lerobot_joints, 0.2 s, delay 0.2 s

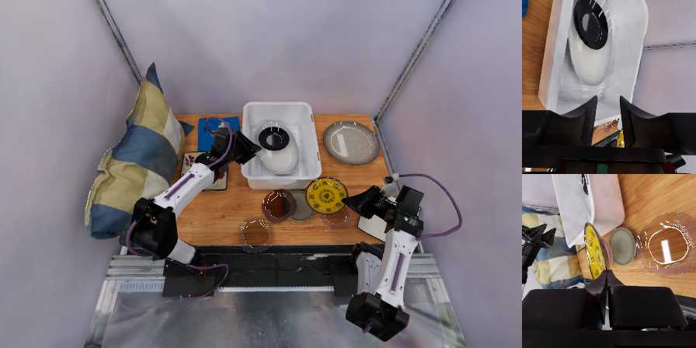R joints -29 36 38 -52 -50 25, 186 -254 188, 73 46 -51, -19 -57 -80, 3. L joints -26 85 64 -11 5 -63, 381 70 218, 73 -45 -51, 19 -59 79, 34. Camera -168 54 963, 51 -1 -86, 0 -100 1
{"right_j1.pos": -28.9, "right_j2.pos": 36.3, "right_j3.pos": 37.7, "right_j4.pos": -52.2, "right_j5.pos": -49.7, "right_j6.pos": 24.7, "right_grip.pos": 4, "left_j1.pos": -26.0, "left_j2.pos": 84.6, "left_j3.pos": 64.5, "left_j4.pos": -10.7, "left_j5.pos": 5.1, "left_j6.pos": -63.0, "left_grip.pos": 39}

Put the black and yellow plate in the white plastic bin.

{"right_j1.pos": -25.6, "right_j2.pos": 35.8, "right_j3.pos": 40.6, "right_j4.pos": -50.1, "right_j5.pos": -46.4, "right_j6.pos": 30.1, "right_grip.pos": 0, "left_j1.pos": -26.0, "left_j2.pos": 84.6, "left_j3.pos": 64.5, "left_j4.pos": -10.7, "left_j5.pos": 5.1, "left_j6.pos": -63.0, "left_grip.pos": 39}
